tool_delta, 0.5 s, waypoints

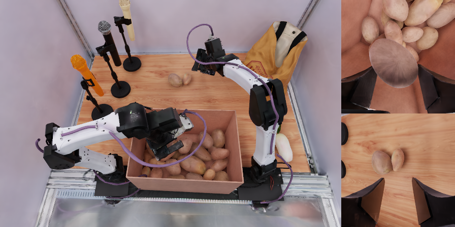R 98 805 684, -29 69 67, 92 40 -1, 55. L -73 725 261, 30 94 15, 43 1 -90, 76. Camera 947, -5 88 48, 100 5 0

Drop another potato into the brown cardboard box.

R498498507500503500499 L500500500500501500515
